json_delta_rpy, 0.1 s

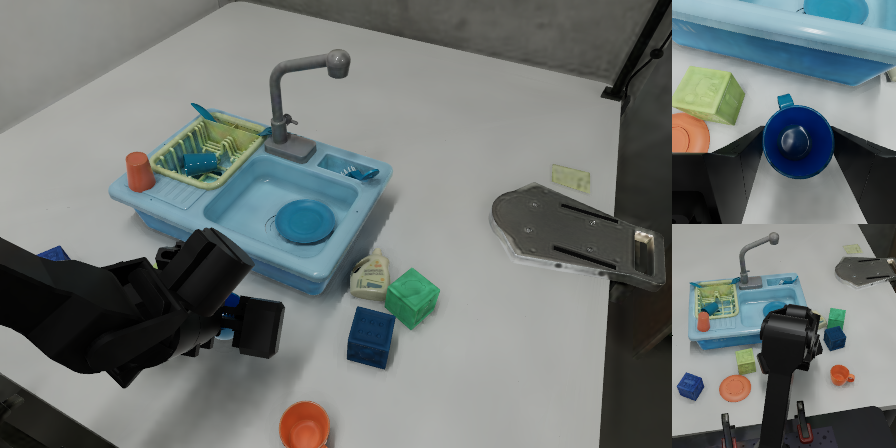R 418 -102 71, 59 18 -79, 28 -96 -2, 55. Camera 204 -360 569, 62 28 -73, 43 -90 2

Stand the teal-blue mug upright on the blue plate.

{"arm": {"position": {"x": 13.1, "y": -0.5, "z": 16.2}, "grip": 0.57}}
